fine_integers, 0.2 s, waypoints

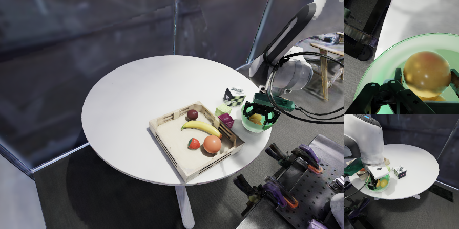R 398 -130 31, -11 21 -97, 88 47 0, 68. Camera 217 496 613, 55 -44 -70, -61 -79 2
39775,-12968,3059,-15051,-25145,-1821,6834

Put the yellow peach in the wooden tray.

39775,-12968,3059,-15057,-25148,-1818,2818
